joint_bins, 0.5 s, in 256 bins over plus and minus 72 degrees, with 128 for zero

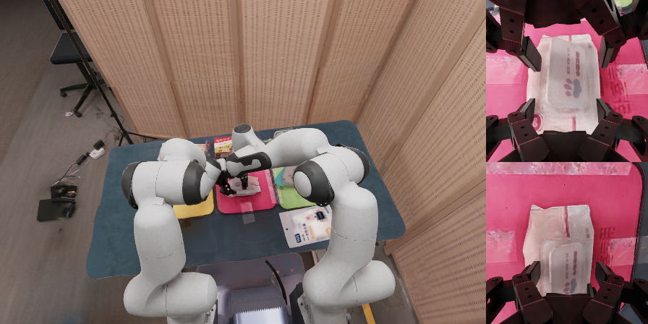R joints 4 33 24 -112 -12 134 76, 520 22 62, -14 0 -99, -99 -6 14, 68. L joints -2 28 -9 -127 -65 147 90, 519 73 31, 4 -58 -81, -100 -6 0, 72. Camera -138 47 1182, 57 -2 -82, -5 -100 -1

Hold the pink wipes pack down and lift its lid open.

128 128 128 128 128 128 128 203 128 128 128 128 128 128 128 95
